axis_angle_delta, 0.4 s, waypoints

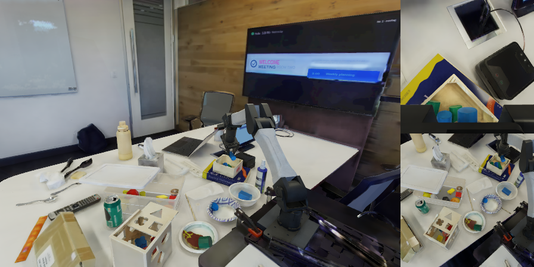R 479 -320 147, 35 -40 -85, -51 -84 19, 25. Camera -168 566 649, 68 -66 -33, -69 -73 3

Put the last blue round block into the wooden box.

position: -1.1 -0.1 -4.8; rotation: 0.25 0.94 -0.25 3.3; gripper: 1.4
